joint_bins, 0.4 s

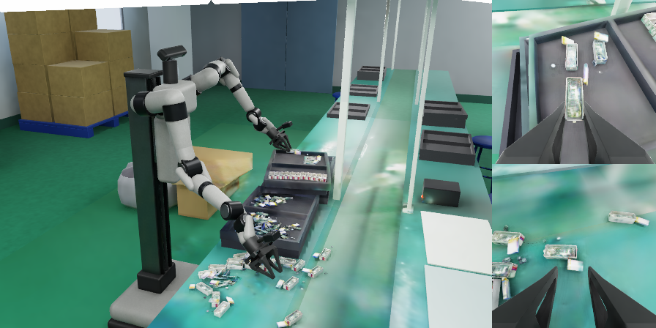R joints -9 -2 36 -76 -18 29 -21, 572 -432 44, 76 -22 -61, -27 -96 1, 42. L joints -29 97 -68 -102 78 -16 -6, 366 469 157, 76 -5 -65, -7 -100 -1, 23. Camera 920 -1652 875, -32 88 -34, 94 35 0

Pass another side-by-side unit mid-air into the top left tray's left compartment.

112 137 129 171 135 105 136 119 135 118 132 141 126 123 124 36
